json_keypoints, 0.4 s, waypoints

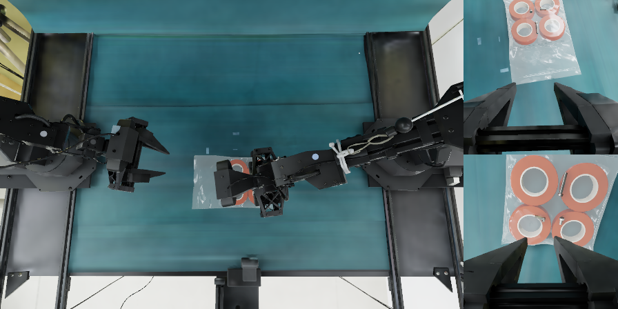R -93 -75 81, -3 11 -99, 99 13 -1, 28. L -47 150 159, -11 -74 -67, -99 15 0, 41. Camera -155 -6 781, 20 0 -98, 0 -100 0
{"right": {"points": [-90.0, -88.0, 200.4, -117.1, -77.7, 81.6, -69.8, -71.3, 80.9]}, "left": {"points": [-34.2, 238.4, 239.2, -77.5, 154.6, 159.0, -17.3, 145.6, 159.0]}}

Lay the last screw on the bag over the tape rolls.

{"right": {"points": [-56.3, -229.8, 249.8, -103.5, -165.8, 155.0, -44.3, -152.6, 153.8]}, "left": {"points": [-34.1, 238.3, 239.3, -77.5, 154.5, 159.1, -17.4, 145.5, 159.1]}}
